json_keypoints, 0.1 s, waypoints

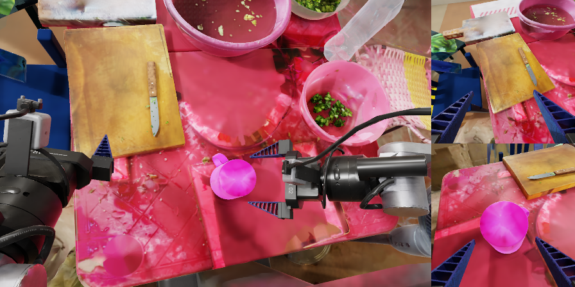R 231 -25 93, 18 77 -61, 97 -23 0, 103. L 338 320 206, 78 -21 -59, -26 -97 -1, 103. Camera 166 188 705, 24 -22 -95, -15 -97 18
{"right": {"points": [209.7, -117.0, 166.4, 171.2, -10.7, 92.9, 291.3, -38.7, 92.9]}, "left": {"points": [243.6, 345.0, 276.2, 321.6, 260.5, 205.5, 353.7, 379.7, 206.3]}}

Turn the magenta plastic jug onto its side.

{"right": {"points": [216.3, -97.3, 149.8, 176.1, 8.2, 75.9, 296.7, -18.3, 75.6]}}
